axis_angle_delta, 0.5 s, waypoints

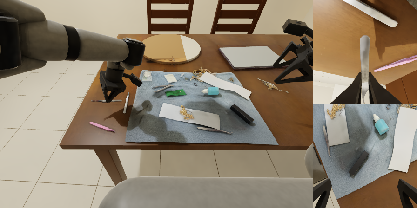R 456 -306 203, 22 48 -85, 90 -43 -1, 89. L 478 242 63, -19 35 -91, -88 -47 0, 9. Base. Camera 62 58 469, 69 0 -72, 1 -100 0

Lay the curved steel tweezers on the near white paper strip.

right position: 0.0 0.0 0.0
left position: -2.8 -19.5 1.2; rotation: -0.73 -0.31 -0.61 16.0; gripper: 0.0
base: 0.0 0.0 0.0
